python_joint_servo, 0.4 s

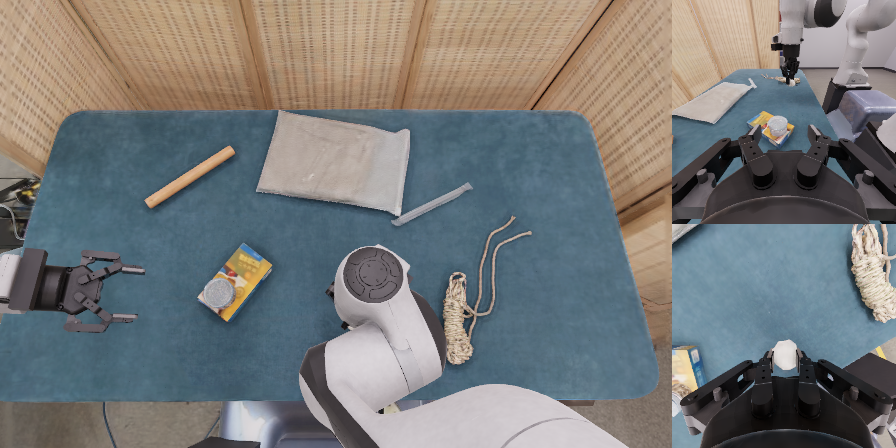R joints 12 3 17 -151 -2 154 16, 372 -37 95, 0 0 -100, -50 -86 0, 30. L joints 63 17 -18 -134 -41 97 109, 361 366 159, 9 -91 -41, -99 -10 0, 72. Camera 263 -6 860, 36 3 -93, 10 -100 0
right.servo_j([0.215, 0.058, 0.297, -2.635, -0.033, 2.688, 0.286])
right.gripper.move(0.030)
left.servo_j([1.104, 0.303, -0.319, -2.334, -0.724, 1.695, 1.905])
left.gripper.move(0.072)

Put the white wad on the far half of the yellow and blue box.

right.servo_j([0.275, 0.166, 0.314, -2.472, -0.104, 2.623, 0.421])
right.gripper.move(0.000)
